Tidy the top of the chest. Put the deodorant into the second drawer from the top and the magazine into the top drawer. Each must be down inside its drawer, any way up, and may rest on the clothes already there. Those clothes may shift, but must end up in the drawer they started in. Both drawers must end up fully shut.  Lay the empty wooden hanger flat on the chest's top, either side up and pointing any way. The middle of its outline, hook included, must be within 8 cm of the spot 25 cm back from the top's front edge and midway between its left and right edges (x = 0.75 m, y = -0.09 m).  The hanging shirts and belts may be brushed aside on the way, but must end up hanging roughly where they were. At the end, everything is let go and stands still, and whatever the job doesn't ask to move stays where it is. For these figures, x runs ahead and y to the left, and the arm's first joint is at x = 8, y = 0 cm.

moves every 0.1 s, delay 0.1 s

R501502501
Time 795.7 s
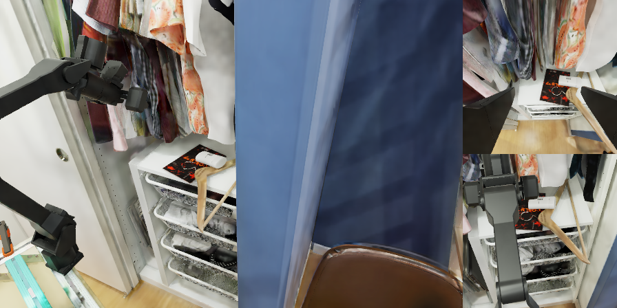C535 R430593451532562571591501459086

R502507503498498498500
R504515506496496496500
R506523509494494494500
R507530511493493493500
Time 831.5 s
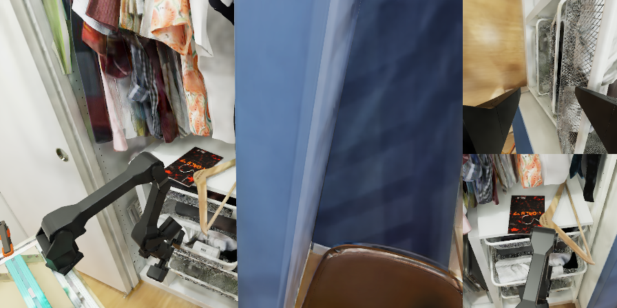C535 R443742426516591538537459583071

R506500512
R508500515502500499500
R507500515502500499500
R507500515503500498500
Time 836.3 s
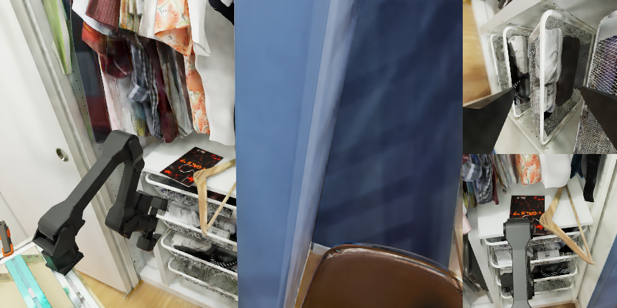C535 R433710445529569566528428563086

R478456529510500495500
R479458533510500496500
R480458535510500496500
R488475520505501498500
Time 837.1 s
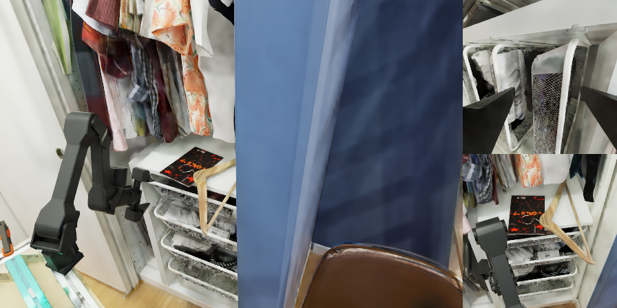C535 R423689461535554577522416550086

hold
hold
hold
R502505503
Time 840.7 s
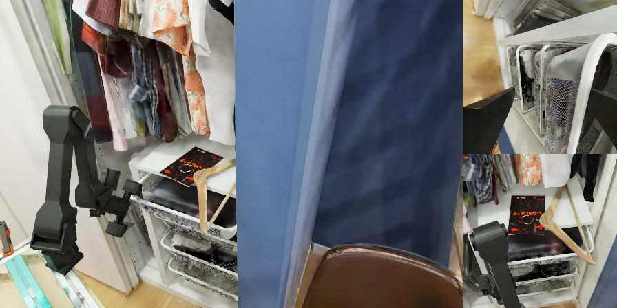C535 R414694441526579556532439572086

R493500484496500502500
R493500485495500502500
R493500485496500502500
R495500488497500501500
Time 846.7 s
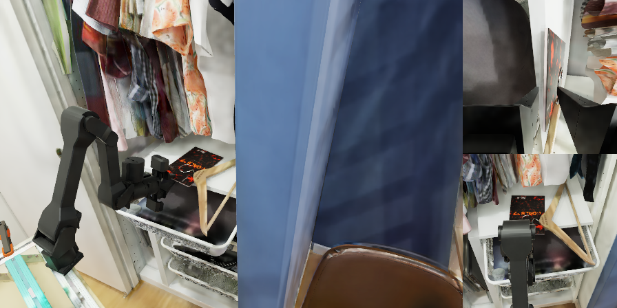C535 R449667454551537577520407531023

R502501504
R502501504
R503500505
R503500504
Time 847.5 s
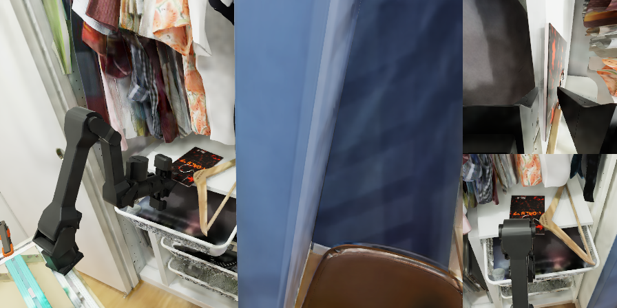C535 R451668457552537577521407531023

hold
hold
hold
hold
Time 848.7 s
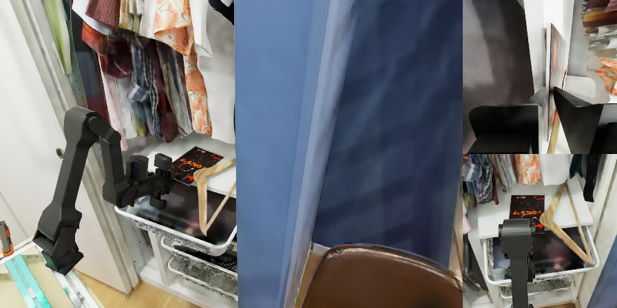C535 R451667457551537577521407531009

R497489499508500516492
R496490499507500516492
R492494502504499510492
R487500504501498504492
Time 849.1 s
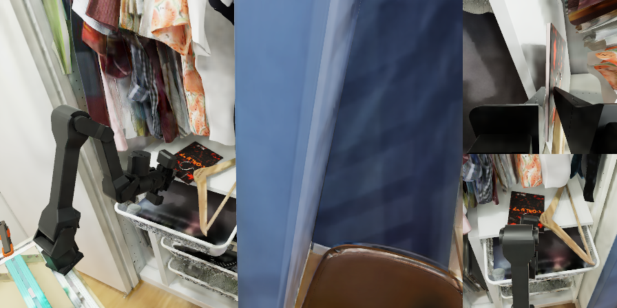C535 R450663457545539580539410521008

R485502505500497501492
R485501506500497500492
R485501506501497500492
R485502506501497500492
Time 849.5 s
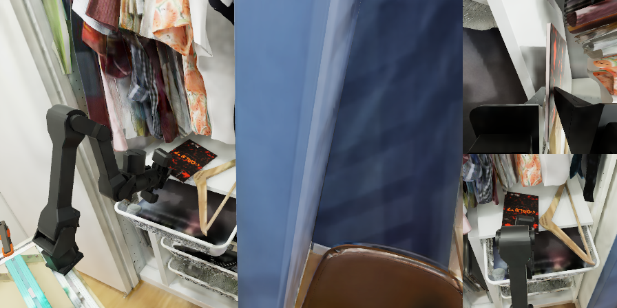C535 R445662459542539582539411522008

R485502505
R487501505500498500492
R487502505500497500492
R486501506500497500492
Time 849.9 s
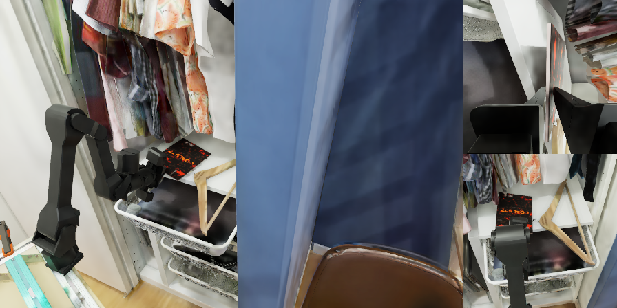C535 R439662462539537584538410522008

R485502506500497501492
R485502505500497501492
R485502505
R485502505500497500492
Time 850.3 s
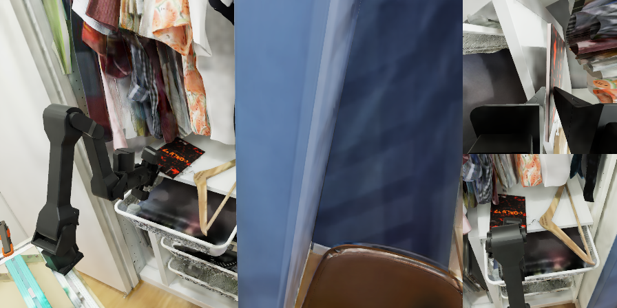C535 R434662464536537586537410523008

R485501506500497500492
R486501505
R484487489497496494493
R481473473495495487493
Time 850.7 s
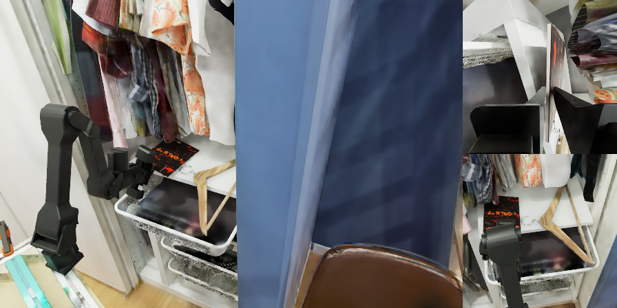C535 R429662465534536587535410524007

R479468464493495483493
R480467465493495484494
R483469461493497492495
R486472458494499499500
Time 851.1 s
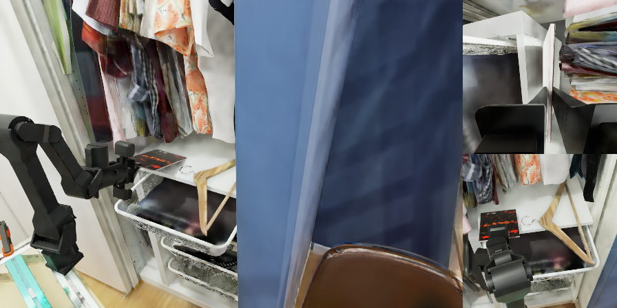C535 R421649451534538586515407535003

R489473457492501503500
R490474456490501504500
R493474455487503506497
R494473456485503507497
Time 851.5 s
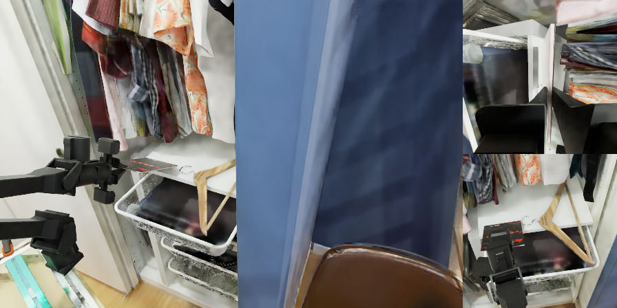C535 R417639434533550580518414547003

R496482474491502504497
R499492491
R500498501
hold
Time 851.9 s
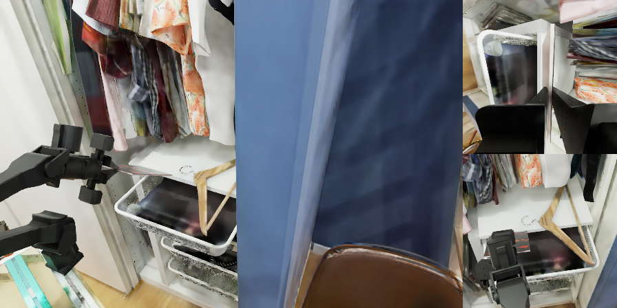C535 R416634425532560573524420555003

hold
hold
R503505500500500500507
R506510499
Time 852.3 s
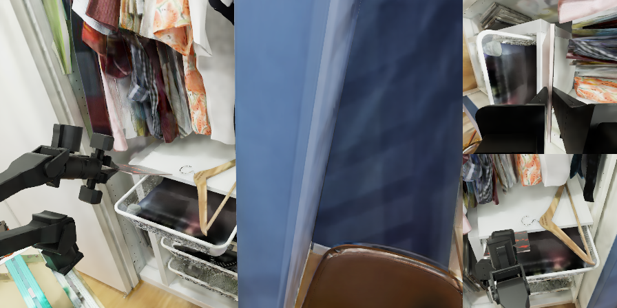C535 R416634425533560573524420555003

R507513499500502500500
R506513500
R506513500
R507514499500501500500
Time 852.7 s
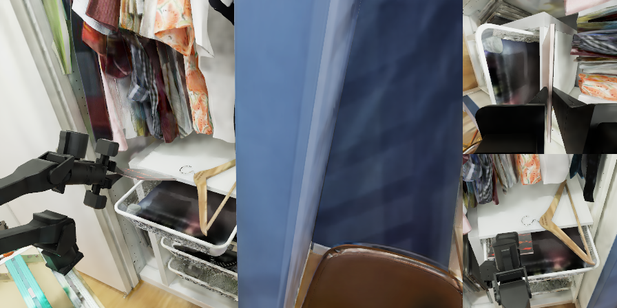C535 R419639425534560572525420554003

R506514499
R505511500500501500500
R506510502
R506511504500501500500
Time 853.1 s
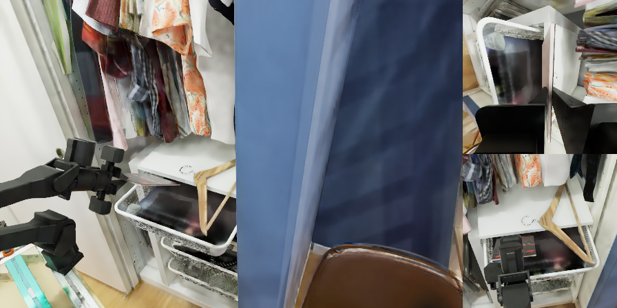C535 R421644425535560572526420554003

R508512503
R507513504
R508513504501501500500
R507513504
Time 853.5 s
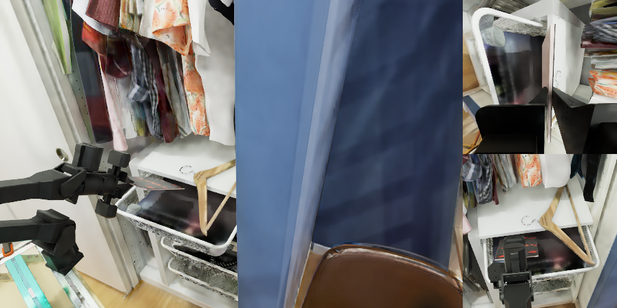C535 R424649426536560572527420554003

R507512504
R505507503
R505507505500501499500
R507509507
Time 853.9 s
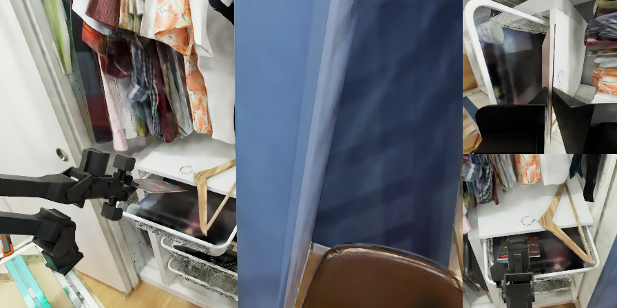C535 R426653428536559572527420553003

R507509508
R508509508
R507510508
R508509508501500500500
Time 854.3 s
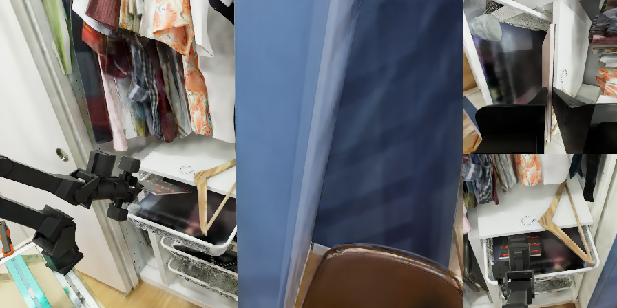C535 R429657430537559571527419553003

R508510508
R506508507
R506508507
R507510507
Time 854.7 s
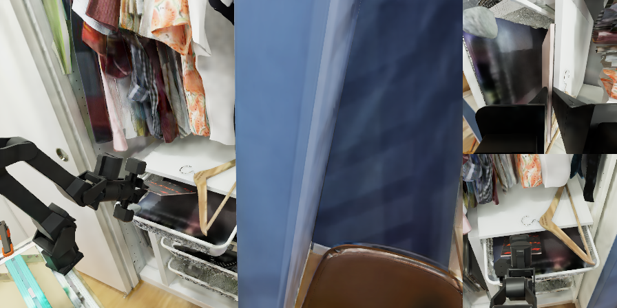C535 R432660433537559572528419552003

R507510508
R507510508
R507511507
R507511508500501499500
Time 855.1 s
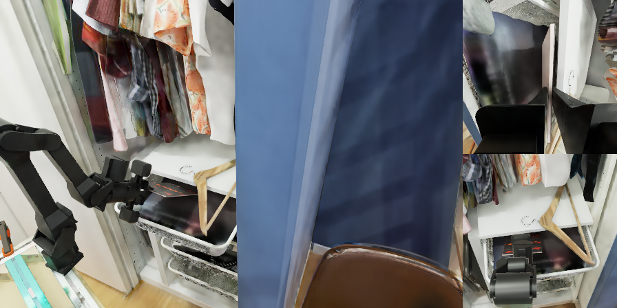C535 R434665436537559572528419552003

R505508506
R503509504498500502500
R502513501494500504500
R501516501492500505500
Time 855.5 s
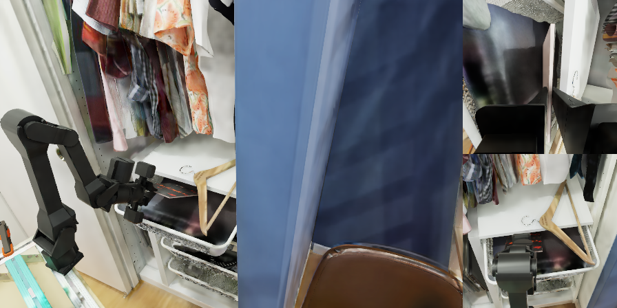C535 R436668438537560571528420553003

R500517500491500505500
R500512499494500503507
R499511498494500503500
R499515497492500504507
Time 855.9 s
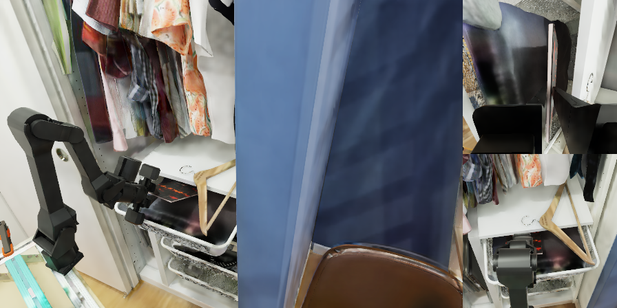C535 R436673439534568565532426560006

R499517498491500505500
R498517497491500505507
R498511497494500503507
R498511497494500503500
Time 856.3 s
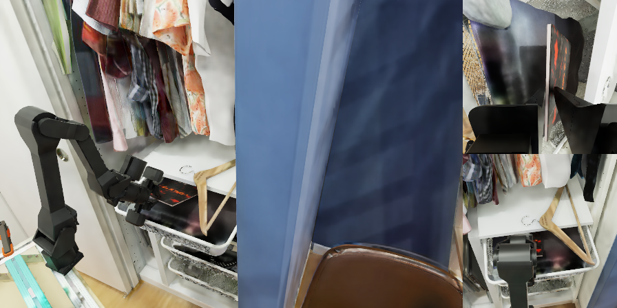C535 R436678438530575558535434567009

R498514496493500504507
R499513496493500504500
R498512496493500503507
R498511497494500503500
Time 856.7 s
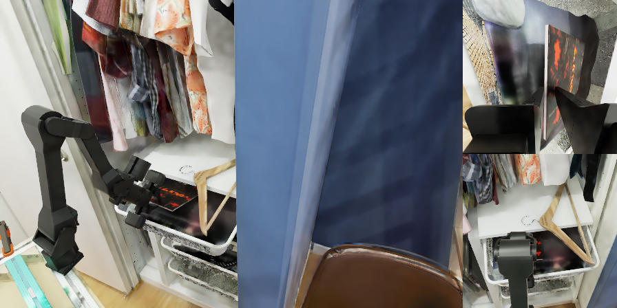C535 R436682437527581552538442572012

R498510498495500503507
R499508498496500502500
R499507497496500502507
R499507498496500502500
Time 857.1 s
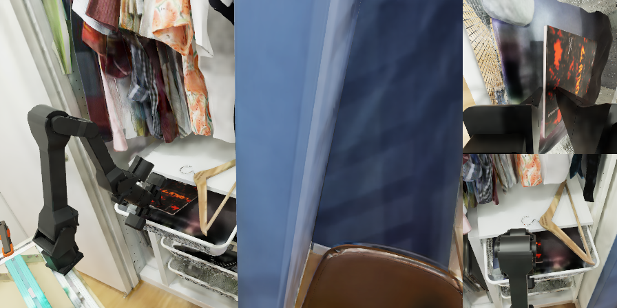C535 R435685436525585546540447575014

R499507498496500502500
R498507498497500502507
R499506498497500502500
R499506498497500502500
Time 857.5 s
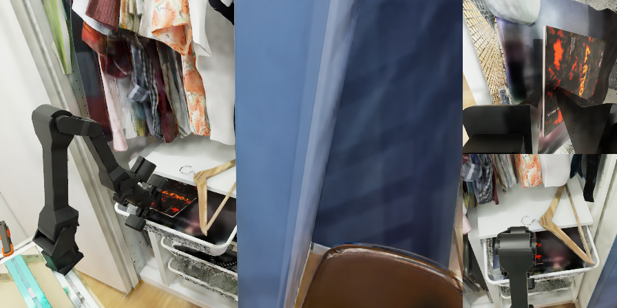C535 R435688436522588543541452577015

R499506498497500501500
R499506498497500501500
R499506499497500502500
R499506498497500502500
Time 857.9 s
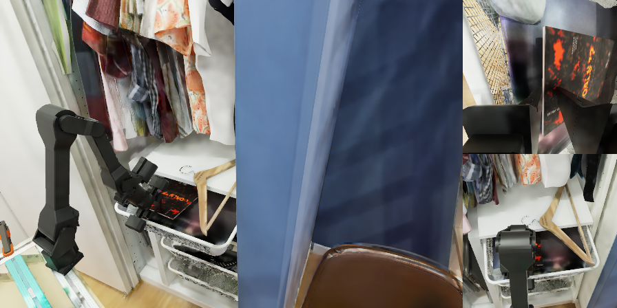C535 R435690435521590539542456579016

R499506498497500502500
R499506498496500501507
R499506498497499501500
R499503499
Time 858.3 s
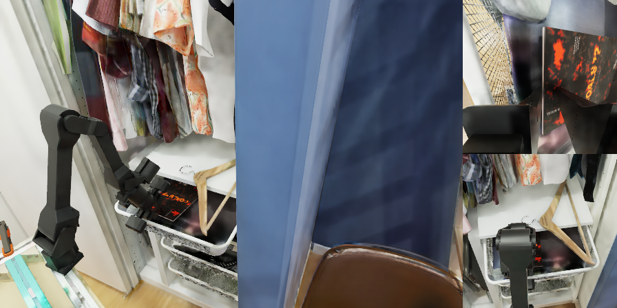C535 R435691435520591536543459581016

R498502498
hold
hold
hold
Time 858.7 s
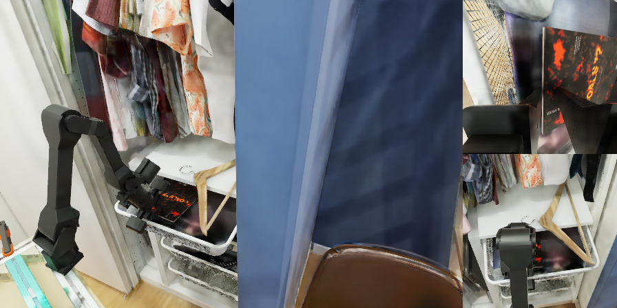C535 R435692435519591536542459581016

hold
hold
hold
hold
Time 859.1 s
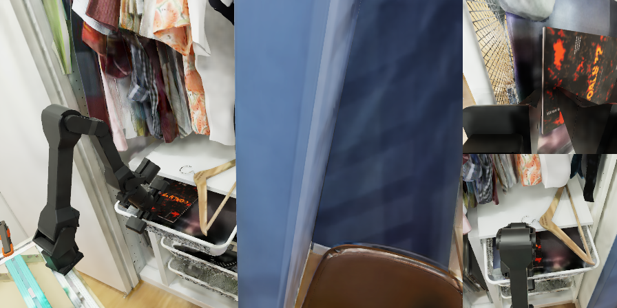C535 R435692435519592535542460581016

hold
R500501500500500500514
R500500501500500500511
R500500500500501500506
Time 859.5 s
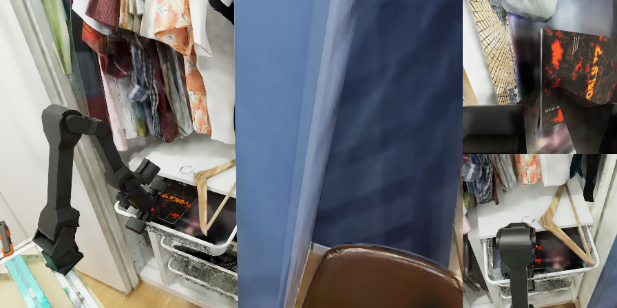C535 R434692434519592535542461582026

R501499501
hold
hold
hold
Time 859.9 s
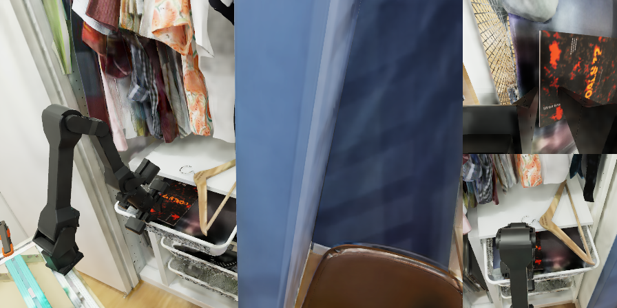C535 R434692434519592535543461581026

hold
R498487495501504502500
R495474489502509504500
R494469485502512505500
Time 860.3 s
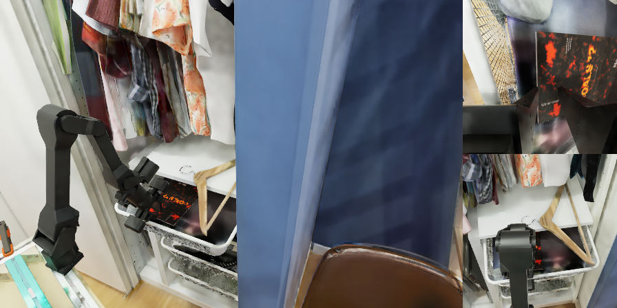C535 R434689433519592535546460579026

R494470485502511505500
R496482491501506503500
R498495497
hold
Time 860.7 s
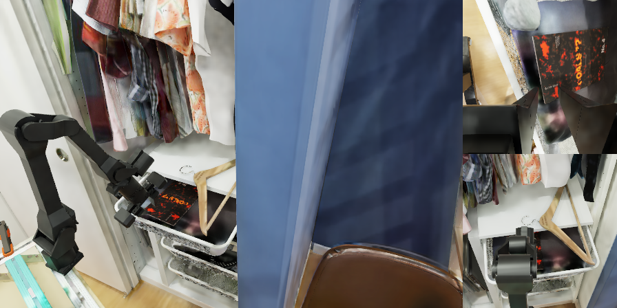C535 R432679429519592534557461572026

hold
hold
hold
R497501494501507503500
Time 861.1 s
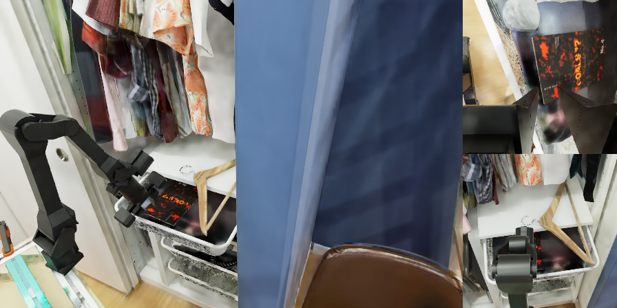C535 R432679429519592535557461572026

R495501488503512505500
R495501489503512505500
R495500490503512505500
R495500488503513505500
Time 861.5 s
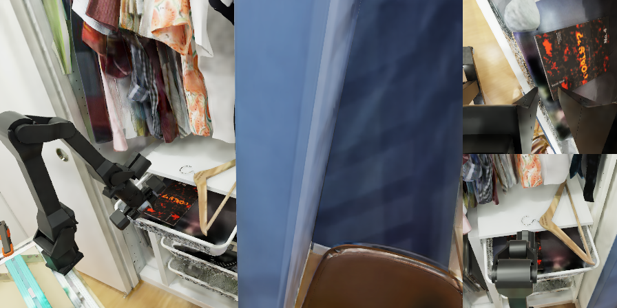C535 R431680425519592535568463563026

R496501490503511504500
R495501490503512505500
R494500489503514506500
R495500490503512505500
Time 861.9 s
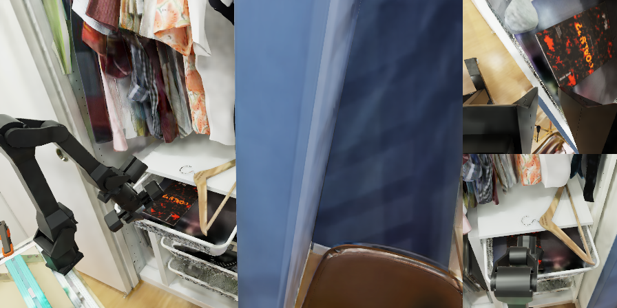C535 R429680421519592535580465548026

R496502490503513505500
R495503489503515506500
R496502492503511505500
R497506495503511505500
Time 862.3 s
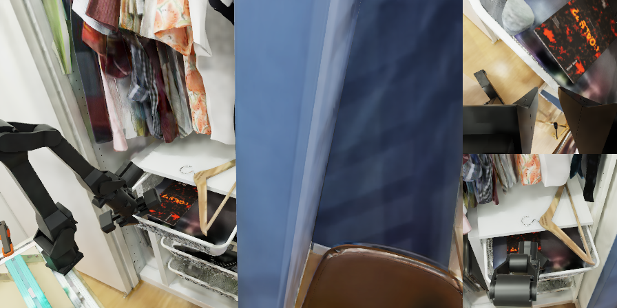C535 R427681417519592534590470531026

R498510495504514506500
R499513497505517507500
R499514498505516506500
R500511500503512504500
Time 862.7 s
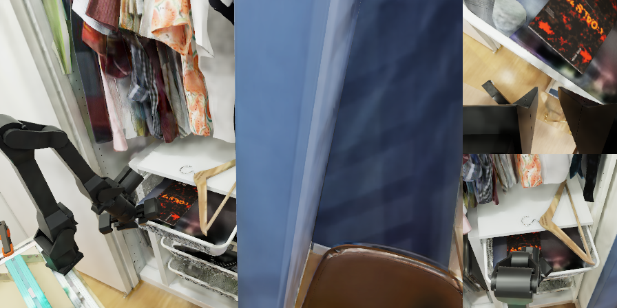C535 R426684415519592536596476511026

R500511500503512504500
R500514499503513505500
R500511500503511505500
R503505505504510504500
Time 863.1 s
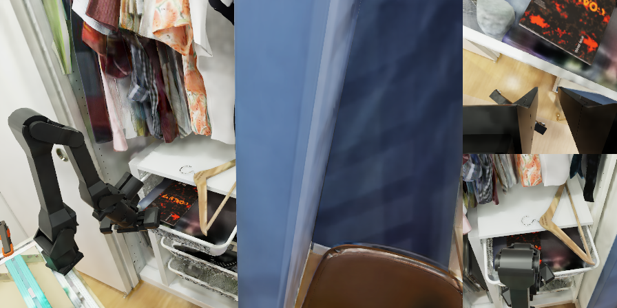C535 R426689415519591536598482493026

R505501511504510504500
R507499515505512505500
R504500510503507503500
R504500509503507503500
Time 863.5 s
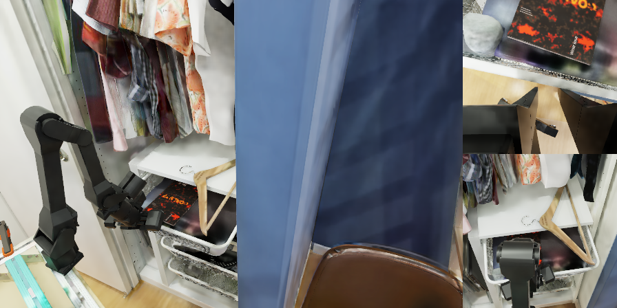C535 R428690418520591538597488479026

R506499512504509504500
R508498516505511505500
R505499511504507503500
R505499510503505502500
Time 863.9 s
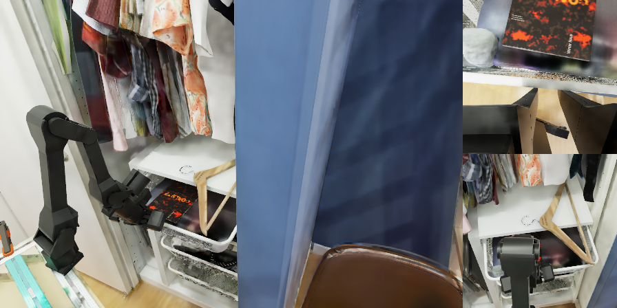C535 R429690423519590539594494467026

R506499513503506502500
R507498516504507502500
R507499515504507502500
R505499510503504501500
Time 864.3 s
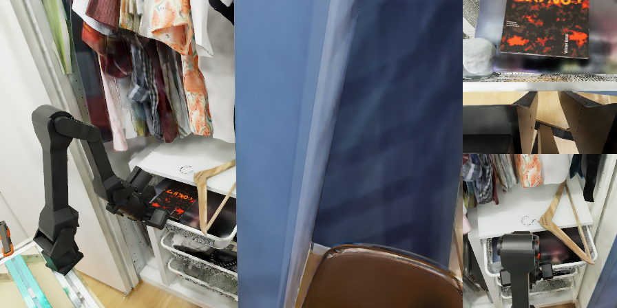C535 R431690427520589541591498459026

R505499510
R506499512503500499500
R508499516503500499500
R507499515503500499500
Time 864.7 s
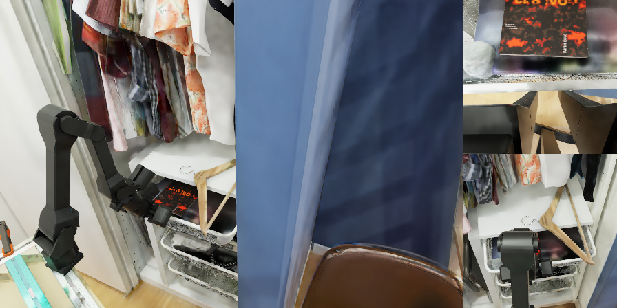C535 R433691431521588543590500457026

R508498516503500498500
R507498515503499498500
R508498516503499498500
R506499513
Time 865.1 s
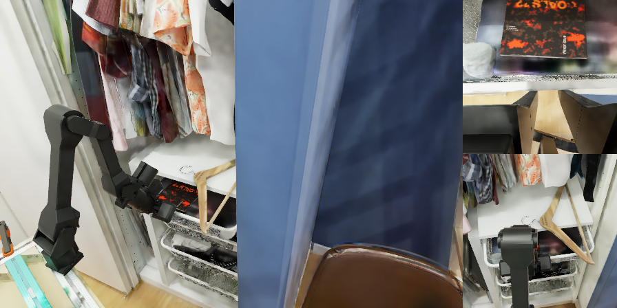C535 R435691437522586546590500457026

R506499513503500499500
R507498514503500499500
R507499515503500499500
R507498516503500499500
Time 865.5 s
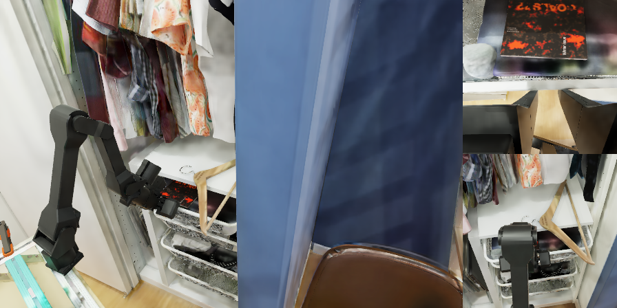C535 R438691441523585548591500458026

R507498516503500498500
R508498516503499498500
R507498515503499499500
R506498514503499499500
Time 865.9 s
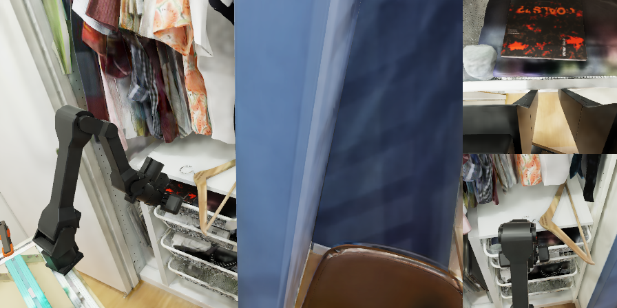C535 R440691447524583551591500458026

R506498513503500499500
R506499512503500499500
R505499511
R504499510502499499500
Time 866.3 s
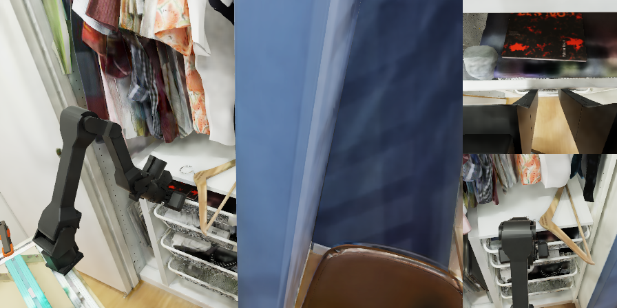C535 R442691451525581554591500458026

R504498510
R504499508502500499500
R504498508
R503498507
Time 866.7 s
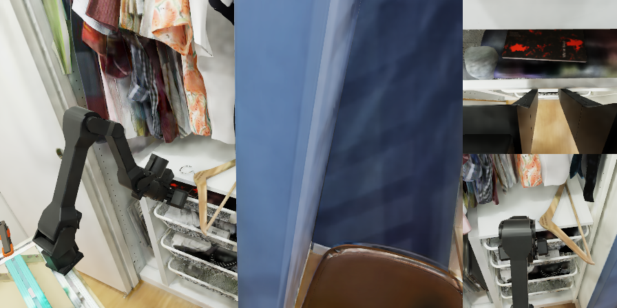C535 R443691454525580555591500459026

R503498507501500499500
R503499506
R502499506502499499500
R502499506
